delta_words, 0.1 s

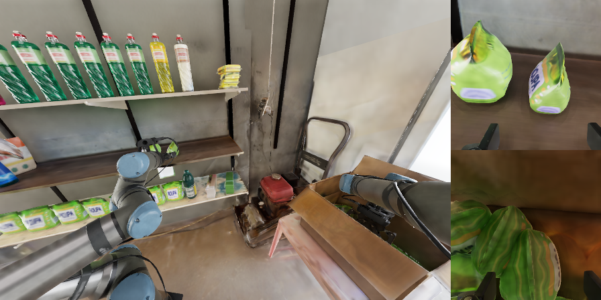R 568 652 346, -34 93 -16, -43 0 90, 87. L -353 309 601, -18 38 91, 96 -12 24, 87. Camera 761, -3 43 90, 100 7 0

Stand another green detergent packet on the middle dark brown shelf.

R down 2 near 1 tipaway 0 open 1 L right 0 tipaway 0 open 1
